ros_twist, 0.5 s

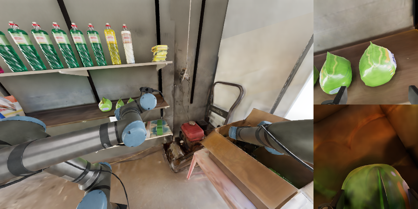R 415 -560 69, 6 21 -97, 100 -5 5, 87. L 511 168 481, 86 33 -39, 26 -94 -22, 87. Camera -101 -26 761, 89 14 -43, 12 -99 -7

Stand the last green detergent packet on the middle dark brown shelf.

right_twist: {linear: {x: 0.001, y: 0.000, z: -0.009}, angular: {x: 0.00, y: 0.00, z: 0.00}}
right_gripper: {position: 0.088}
left_twist: {linear: {x: 0.000, y: 0.000, z: 0.000}, angular: {x: 0.00, y: 0.00, z: 0.00}}
left_gripper: {position: 0.087}
